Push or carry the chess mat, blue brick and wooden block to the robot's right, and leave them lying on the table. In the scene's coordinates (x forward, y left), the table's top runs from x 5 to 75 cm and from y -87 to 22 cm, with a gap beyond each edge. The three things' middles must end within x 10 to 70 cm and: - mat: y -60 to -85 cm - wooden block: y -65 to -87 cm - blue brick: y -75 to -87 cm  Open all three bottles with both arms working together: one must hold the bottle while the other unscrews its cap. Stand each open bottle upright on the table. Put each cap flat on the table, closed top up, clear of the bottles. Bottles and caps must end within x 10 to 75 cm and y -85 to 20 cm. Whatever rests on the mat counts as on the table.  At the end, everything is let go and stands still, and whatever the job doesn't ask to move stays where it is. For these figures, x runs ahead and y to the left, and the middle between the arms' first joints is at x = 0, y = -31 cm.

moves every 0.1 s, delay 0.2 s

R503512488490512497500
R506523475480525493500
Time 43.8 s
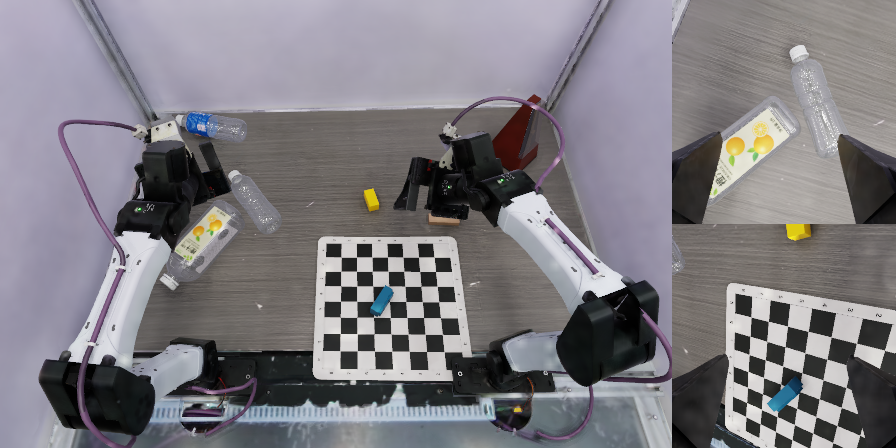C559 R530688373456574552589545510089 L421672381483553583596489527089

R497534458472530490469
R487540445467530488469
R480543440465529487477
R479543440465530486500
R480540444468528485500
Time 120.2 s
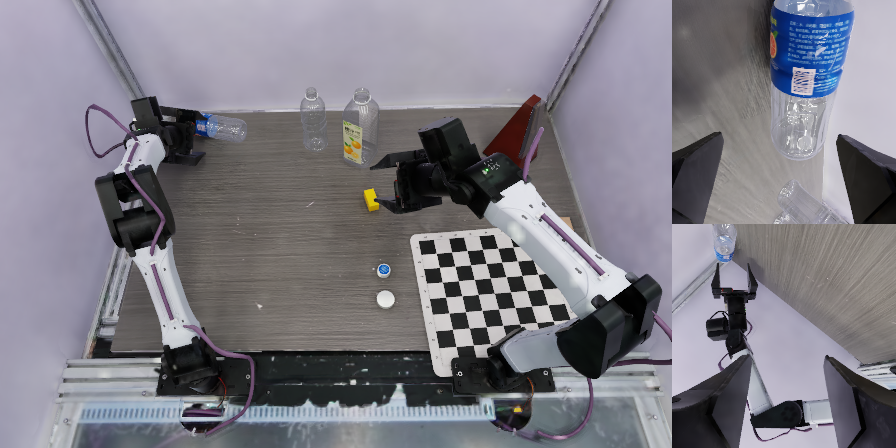C559 R510667373456573552512562422055 L399716449505570571516429568087

L499496501
L499497501
hold
hold
hold
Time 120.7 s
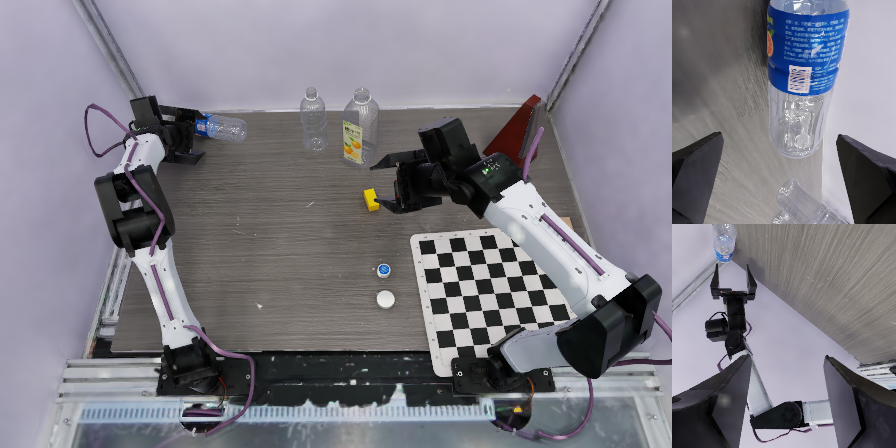C559 R510667373456573552512562422055 L399715449505569572516428568087

hold
L499501508504500500500
L499502516507500499500
L500513520506500499500
L501527521503500498500
L503537522
L505542524498501497500
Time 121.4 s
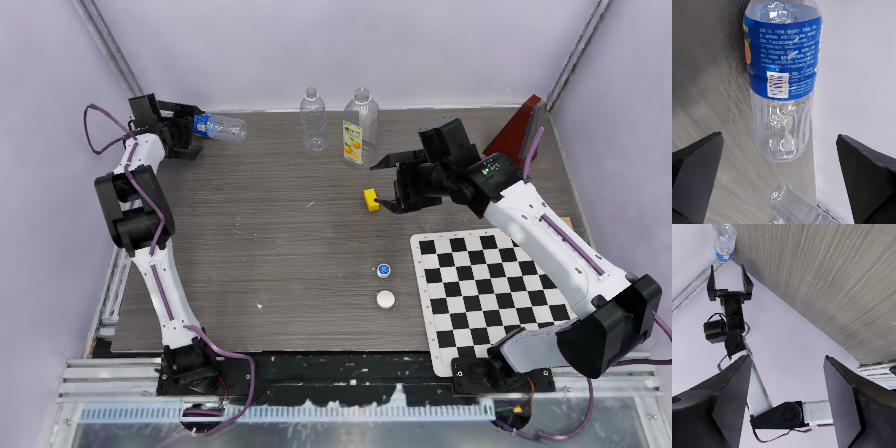C559 R510667373456573552512562422055 L398712452504564576516424563087

L507536522498501497500
L507526521
L506520516
L505518512498501499500
L504522505496501498500
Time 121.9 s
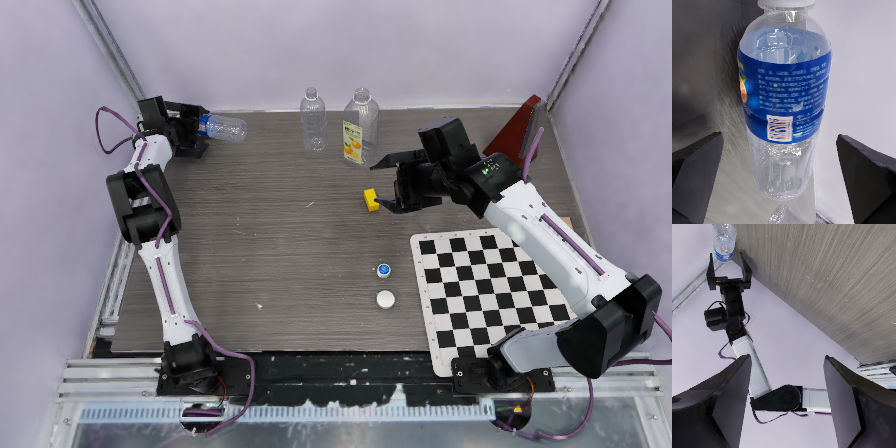C559 R510667373456573552512562422055 L398718461504562579515422560087

L504526501495501498500
L505528499494501498500
L505528498494501498500
L505527498494501498500
L504526498494501498500
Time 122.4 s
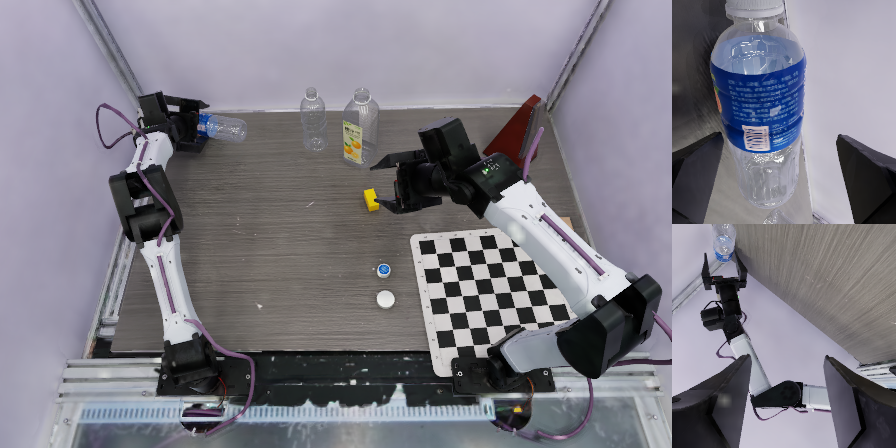C559 R510667373456573552512562422055 L398717463504560580516421559087

L505525498495501498500
L504518498496501498500
L503508498
L503508498
L502508497
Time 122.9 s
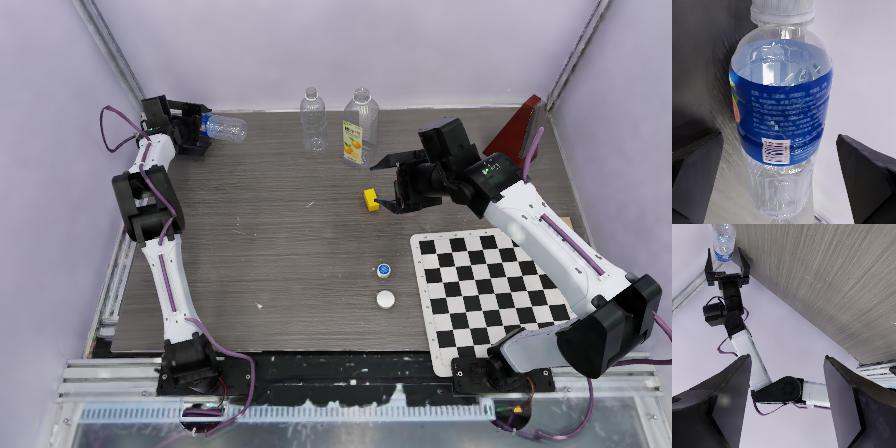C559 R511667373456573552512562422055 L399722463505562578515422561087

L502508497
L503513499
L503518502
L503520503497500500494
L504523504496500500494
L503523502495499501487
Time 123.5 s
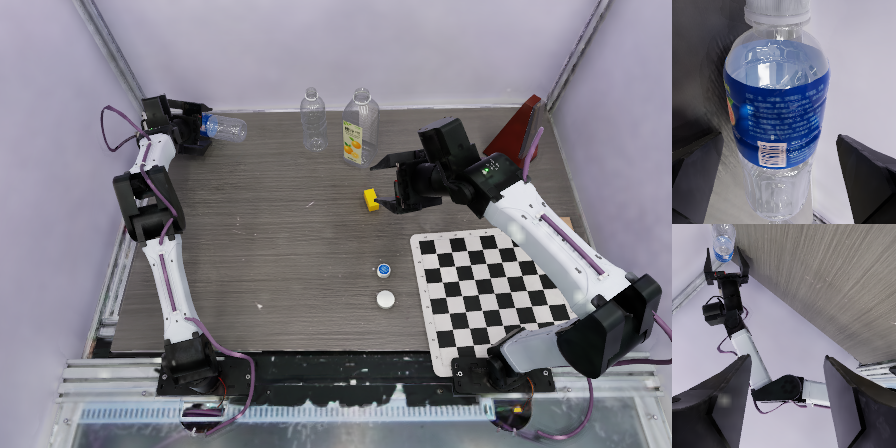C559 R510667373456573552512562422055 L399722465507561579514421560086

L502522501495499501491
L501521498495499501486
L500518498495499502492
L499517499495499502486
L499514500496499502492
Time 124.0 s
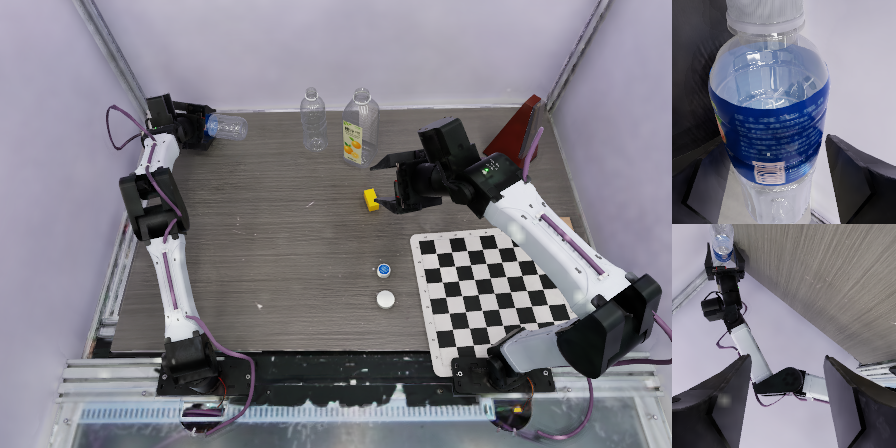C559 R510667373456574552512562422055 L401724467508561579514421560065

L498513499496499502460
L497512497497499502460
L496511496497498503460
L496511496497498503460
L496511496497498503460
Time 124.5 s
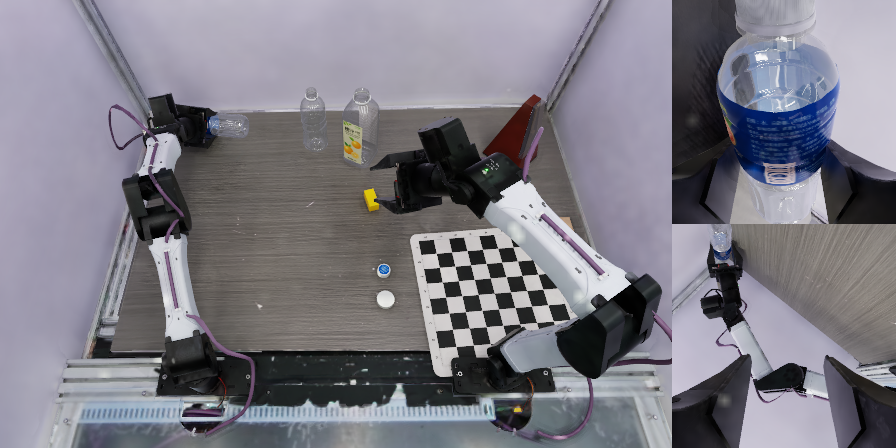C559 R510667373456574552512562422055 L402725468509562578514421560057

L497509493495499502490
L497508490494499502490
L496495490495499502490
L495481490496499503490
L495461493502500506490
L494441497508501509490
L499430497515504514490
L504418499523507519490
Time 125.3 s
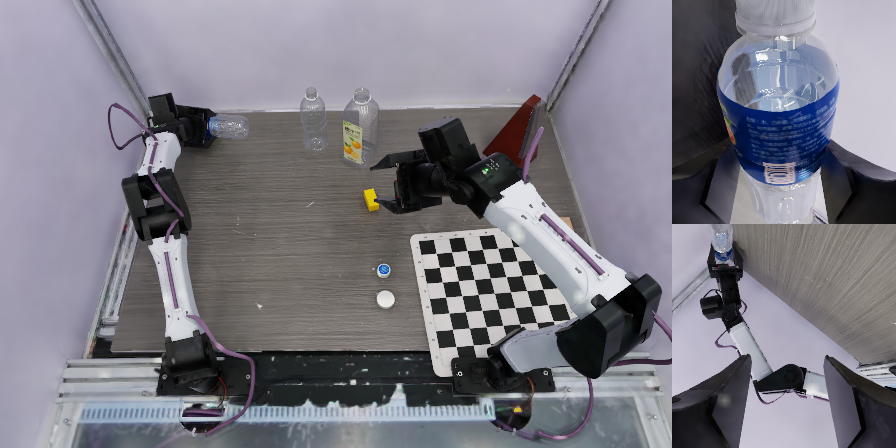C559 R510667373456574552512562422055 L402724466508564576515424563056

L515412496531511524490
L523407496538514528490
L534404490544518533490
L541400486549521536490
L548400478553524540490
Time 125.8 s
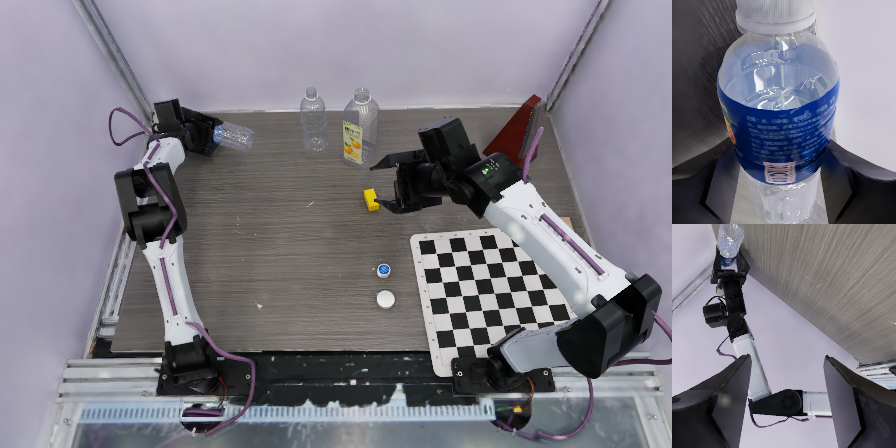C559 R510667373456574552512562422055 L408721457506560580535424555056

L554401473555525542490
L558404467556526544490
L562407462557527545490
L565412458557528545490
L567418454557530545490
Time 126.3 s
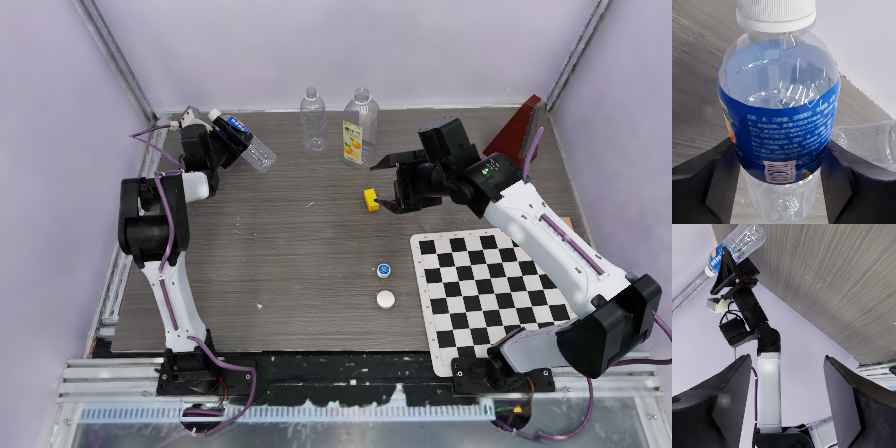C559 R510667373456574552512562422055 L430711440517532593575435509056

L568428452556531545490
L568435450556531544490
L569445449554532543490
L569453448553532543490
L570458447550532540490
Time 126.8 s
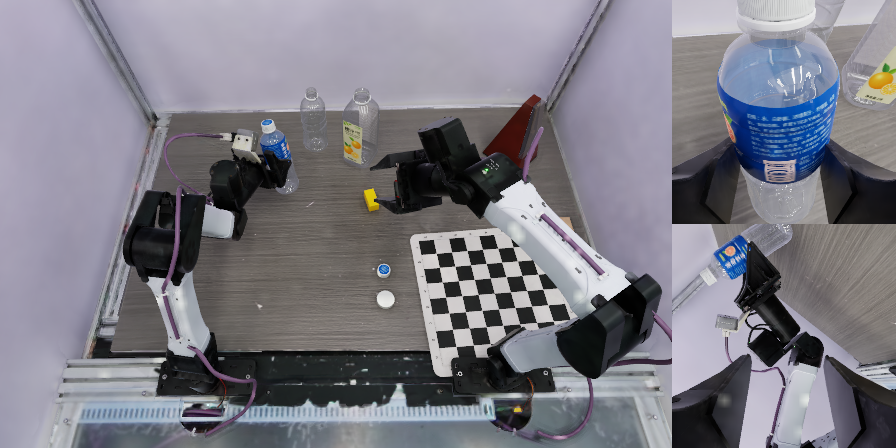C559 R510667373456574552512562422055 L457706420546508588588486455056

L569462446548532538490
L564461449543530531490
L558458454539527524490
L541456467532520515490
L528456477526514508490
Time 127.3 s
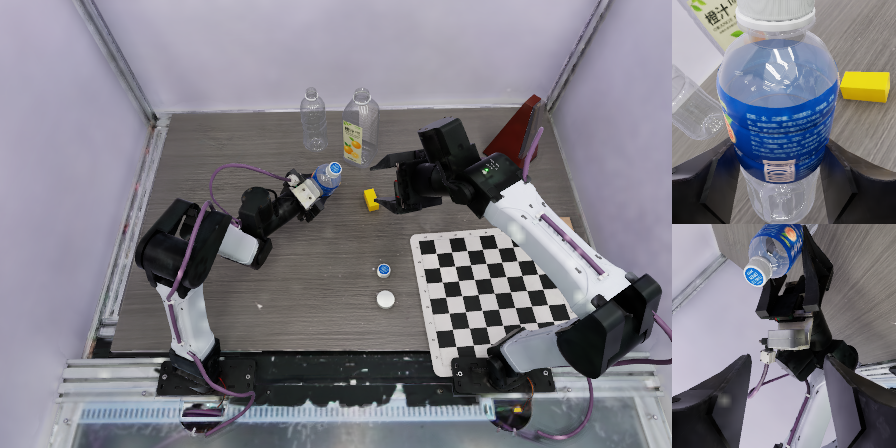C559 R510667373456574552512562422055 L484706399577506564555546430056

L513461488519509502490
L506465494514505499490
L502467497511504497490
L501467498510503496490
L502466498510503495490
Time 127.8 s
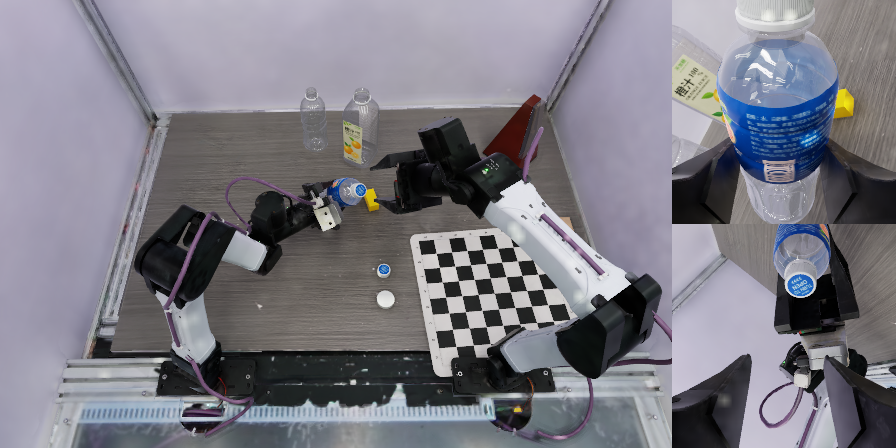C559 R510667373456574552512562422055 L493703392584507553537564433056

L502465498510503495490
L501467498509503495490
L501474499507502496490
L500485501505501497490
L500495502
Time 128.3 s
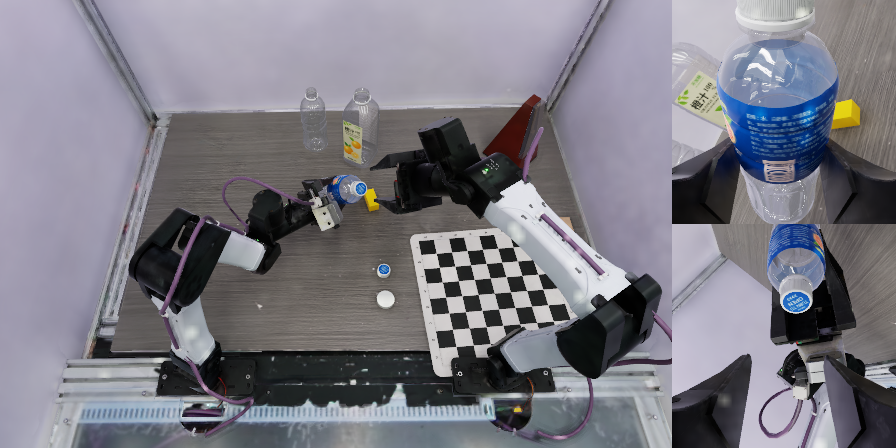C559 R510667373456574552512562422055 L494697391586502551537567435056

L499500502
L499502502
L499504502
L499505502
L499505502
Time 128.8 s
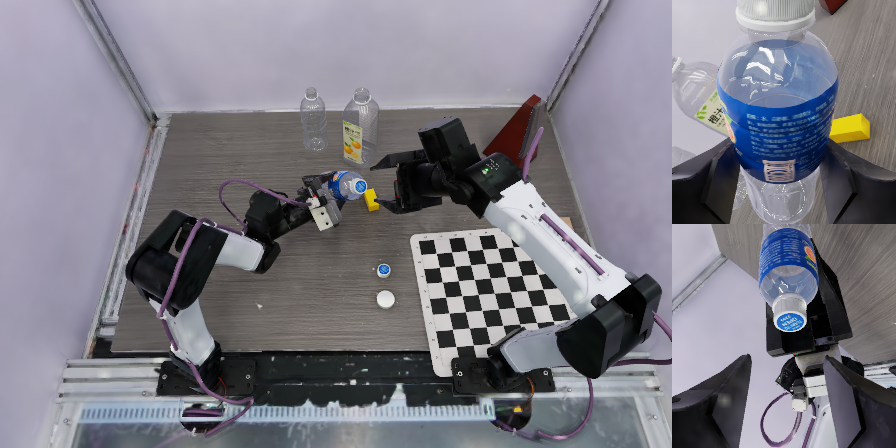C559 R510667373456574552512562422055 L494693390587498550538569438056

L499504502
L499504502
L499504502
L499503502
L499502502
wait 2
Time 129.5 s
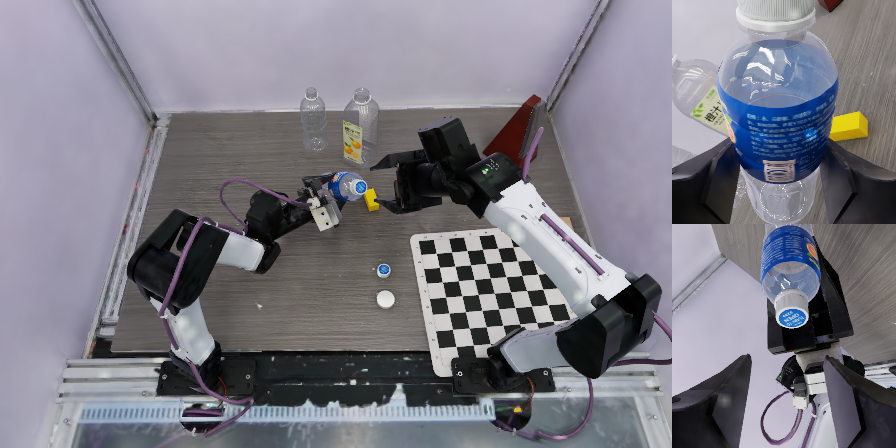C559 R510667373456574552512562422055 L494694391587498550537568437056

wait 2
R496504502502500498500
R491509504503500496500
R484517509504500494500
R480523515506501493500
R482523520506502494500
R486520523506503497500
R491510521506503499500
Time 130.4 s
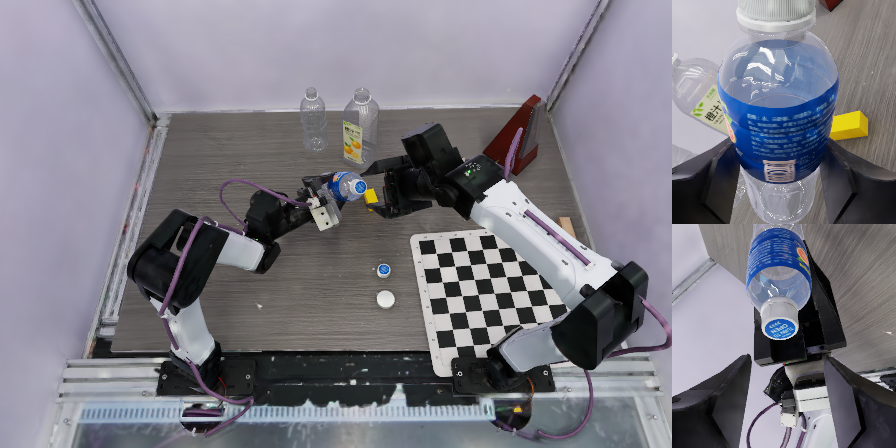C559 R505675373460576551519561423055 L494694391587498550537568437056

R494505518505502501500
R496499512505502501500
R497497509504501501500
R499497506503501501500
R500497506503501500500
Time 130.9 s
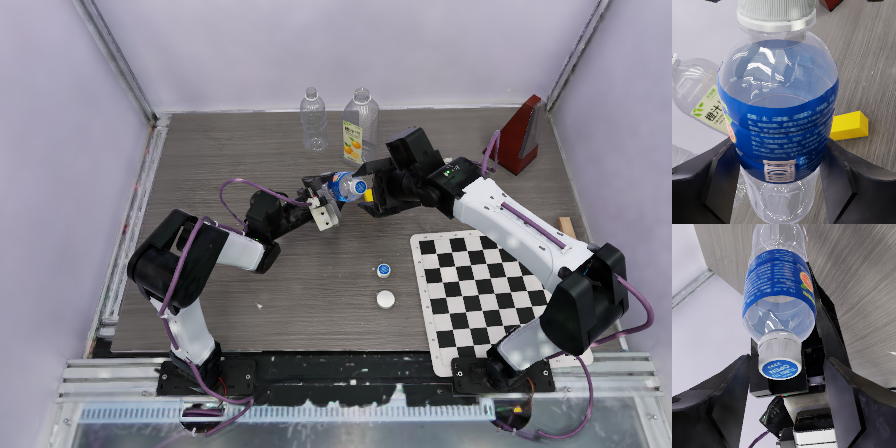C559 R502678378462576553518562424055 L494694391587498550538568438056

R500498505503501500500
R499498505503501500500
R500498504
R500499503
R500500502501501500460
R500501500500500500460
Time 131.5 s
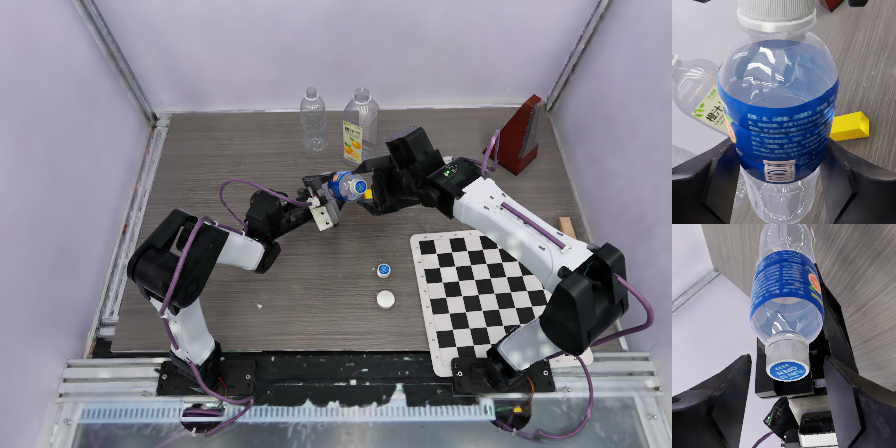C559 R502678379462574555517564425055 L494694391587498550538569438056

R500501499500500500460
R500500500500500500472
R500500500500500500472
R500499500500500500472
R499498500509482487490
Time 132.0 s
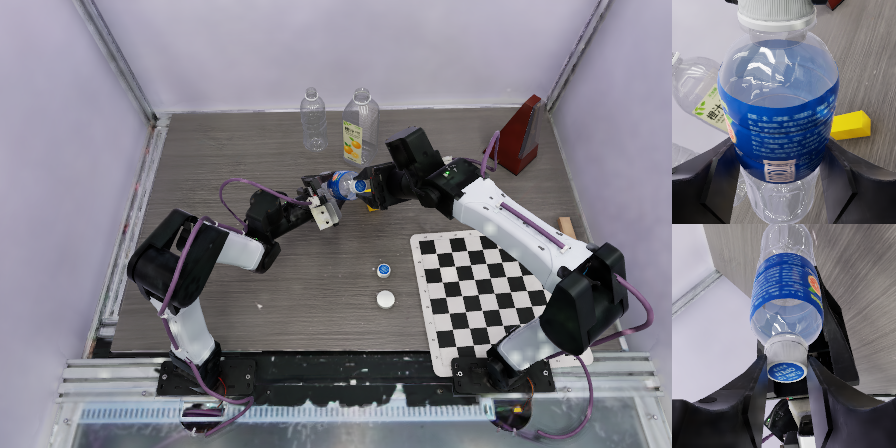C559 R502678379462574555517565426029 L494694391586498551538568438056

R499498501518465473490
R499496501527449462490
R499494499531440455490 L501499498
R500494497533436452490 L502498498
R501494496534435450490 L503498497
R501494495534434450490 L503498497
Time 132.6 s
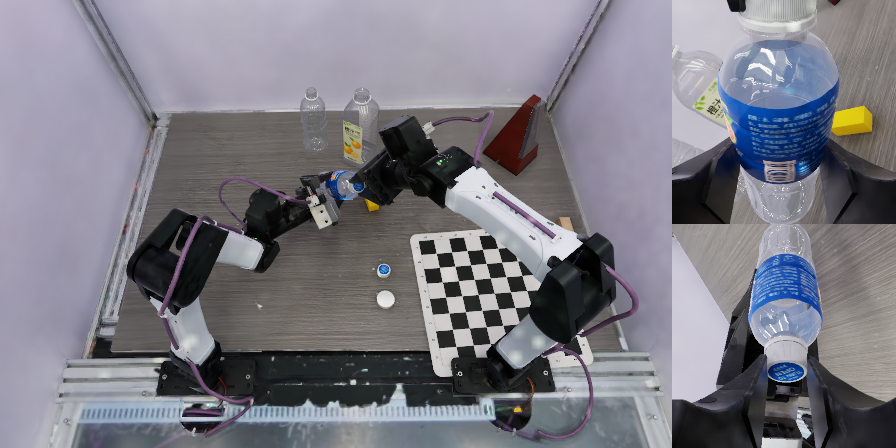C559 R501678381462574556564564458029 L493695392585499552538568438056

R502494495534434450490 L502498497
R502494495534434450490 L502498498
R501495495534434449490 L502498498
R501497495534434449490 L502498498
R501499496533434448490 L502498498
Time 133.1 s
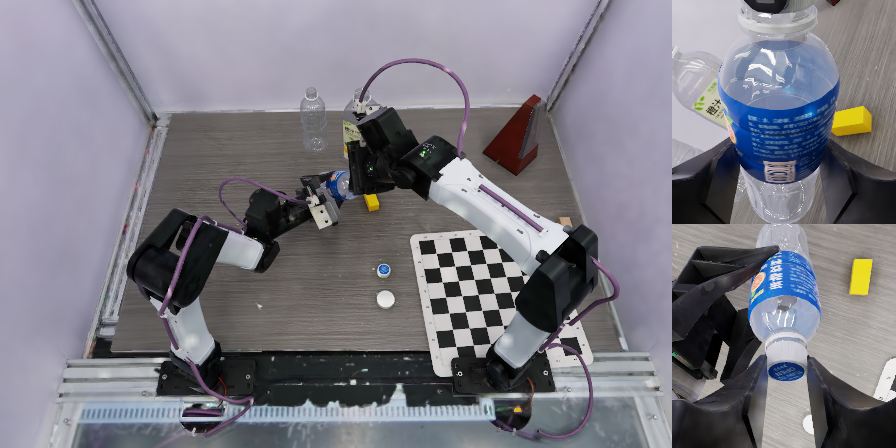C559 R500677380462573557590515541029 L493695392586499552538568437056

R501499497533434449490 L501498499
R502500497533434449490 L500498499
R502501497533434449490
R502499497534434450490 L500496499
R502497497534434450490 L500494500
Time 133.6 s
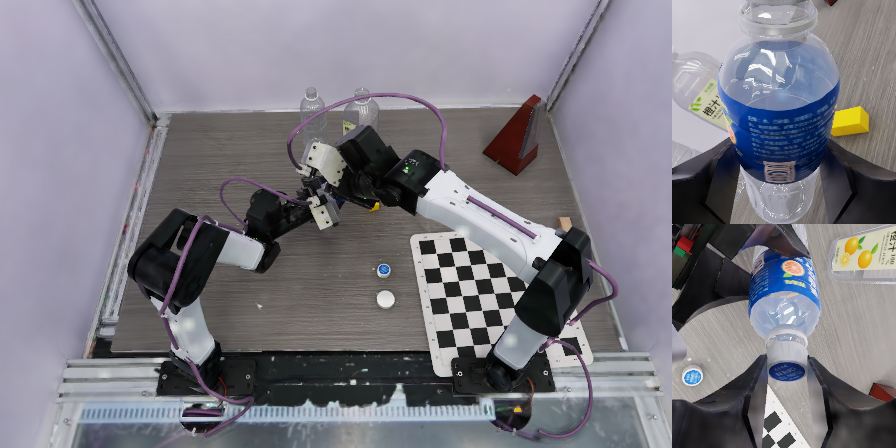C559 R500677378463574556516446582029 L493696391586500551538568437056

R503497498534434450490 L500494500
R504491496525452464490 L499495500
R506484493516470478490 L497496502
R506480490508484490490 L497496502
R510478487504492495490 L497499501
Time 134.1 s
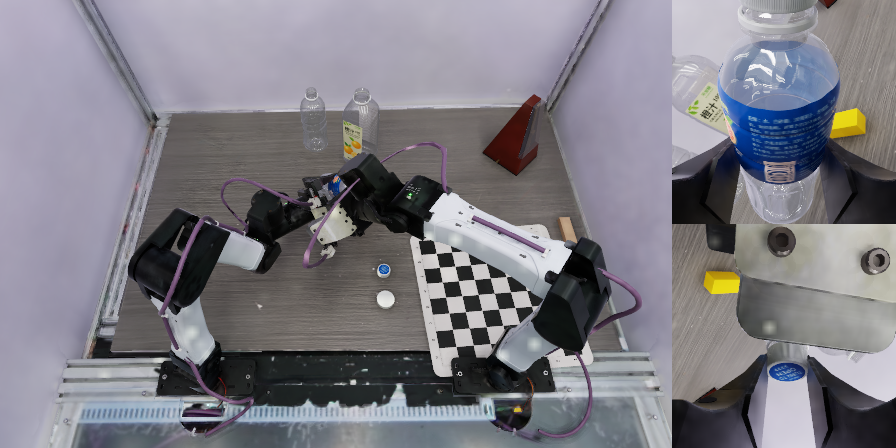C559 R500678376463575555441435548029 L494695391586499550537568437056

R510481488502496498490 L497502501
R509484490 L498504501
R507488493 L498504500
R505490495 L499505500
R504490495 L499505500
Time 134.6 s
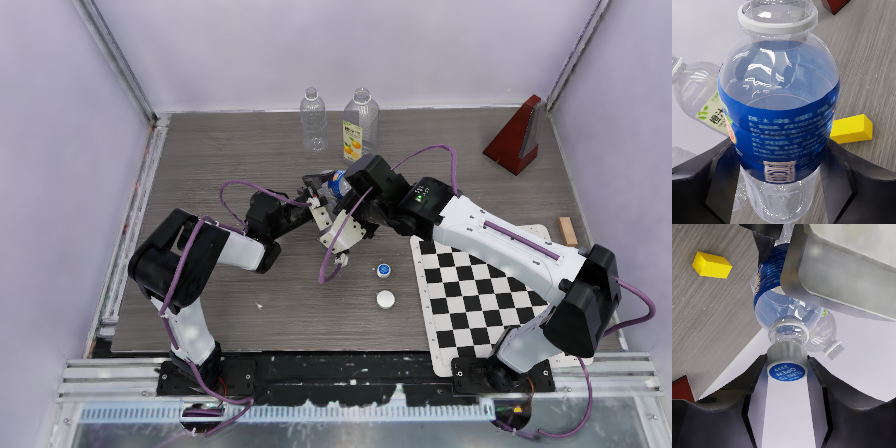C559 R502675374462574555432437538029 L494693391586497550538569439056

R504490496 L499506500497500501490
R502490497 L499506500
R500493499 L499504500
R498495500 L499503500
R497497501
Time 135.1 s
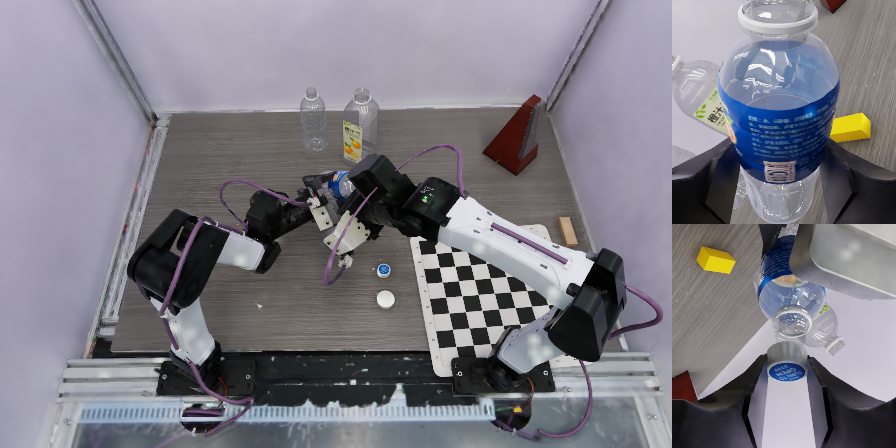C559 R504673373463575555432438538029 L494694391586498550538569438056

R498498501
R498500500
R498501500
hold
hold
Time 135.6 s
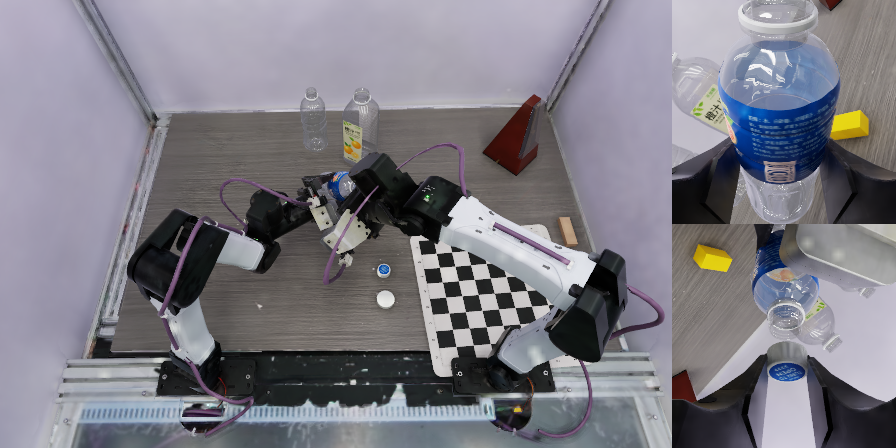C559 R504672373462574555432437538029 L494694391586499550538568437056

hold
R509502497497511502490 L499498502
R519503493493521505490 L497497504499500498490
R523509489488535509490 L487495517497496494490
R525514488485544513490 L479493530496492491490
R522527490482554514490 L467495547493486487490
R519543493478559513490 L460497560491481484490
R516553495476564512490 L455503567488476481490
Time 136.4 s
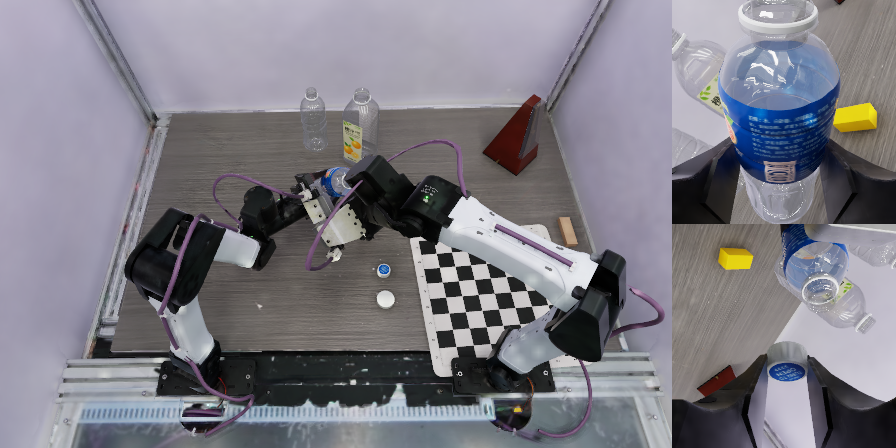C559 R507672370469576558452435559029 L489694395584497555543564436056

R516555495475566512490 L451506570487473479490
R516550495476567513490 L449506572486471478490
R516546496477568514490 L447506573486469477490
R516545498477569515490 L445506572486468477490
R513546497476568515490 L444510571484468478490
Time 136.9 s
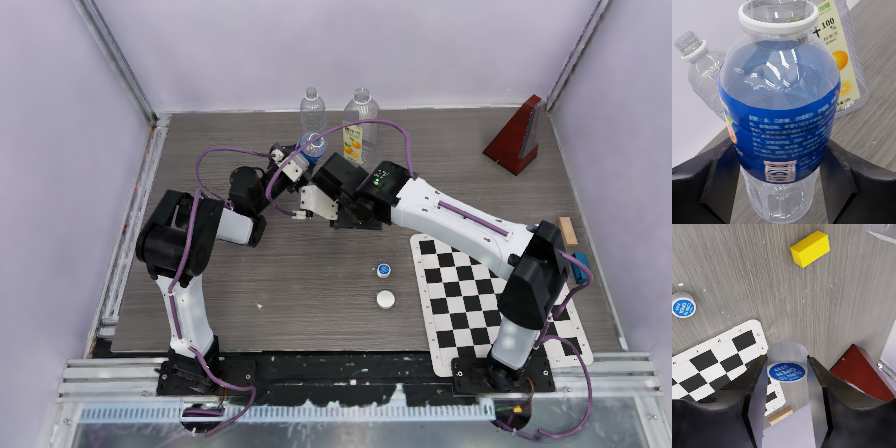C559 R507688369493588548514454587029 L472696419564493576571542444056

R509547496475567516490 L446512569485470479490
R506547497474567516490 L446512567486471479490
R507547501476564516490 L453510561490475482490
R508546506477560515490 L459510554493478484490
R511547505481549511490 L471517540496484489490
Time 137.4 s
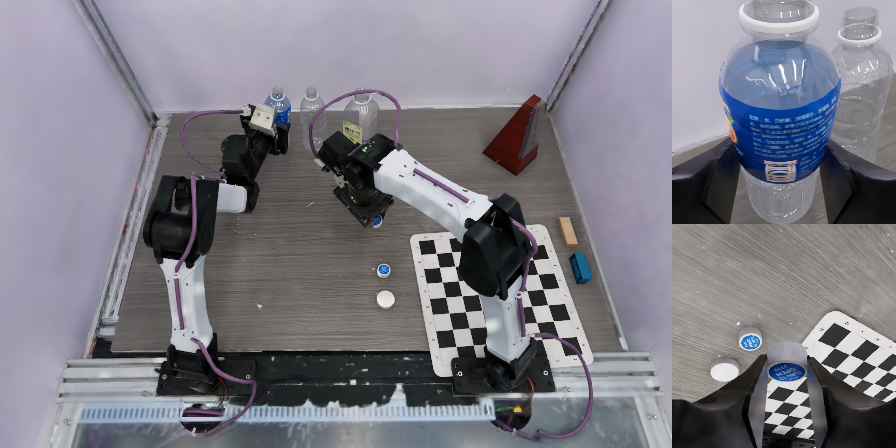C559 R510703373502597525581484556029 L453693445532491594594515469056

R511548505484540508490 L480524529497488493490
R509550499488526504490 L488533516497492496490
R508552492489517501490 L493536510497495498490
R508547489491509499490 L495529507498496499490
R508541489492506498490 L496521506500497500490
